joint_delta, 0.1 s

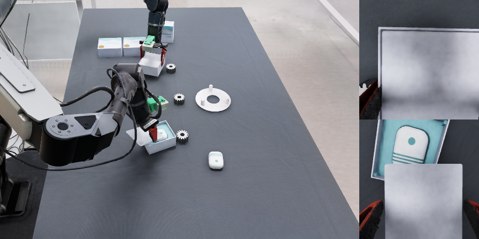R joints 23 127 -52 -28 -80 46, 382 -255 100, 18 5 -98, 54 -84 5, 77. L joints -22 142 -89 -1 67 63, 437 189 51, -14 -32 -94, -91 41 -1, 83. Camera 369 -921 820, 12 70 -71, 99 -14 4

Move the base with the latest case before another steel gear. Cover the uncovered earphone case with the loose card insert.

R499524485464482634494 L518508477501490514493
